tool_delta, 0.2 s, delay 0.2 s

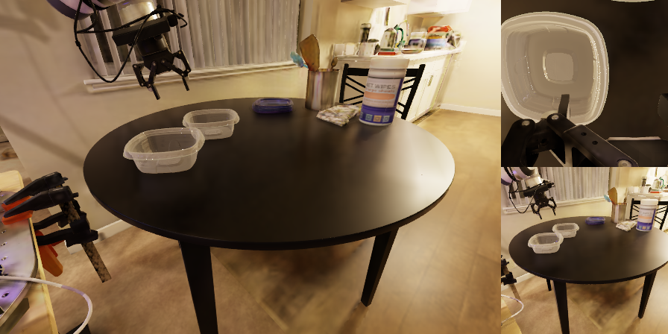R -231 117 683, 23 97 4, -96 24 -17, 85. Camera 248, -1 47 88, 100 2 0

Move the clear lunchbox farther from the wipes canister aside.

R493499554499500500461
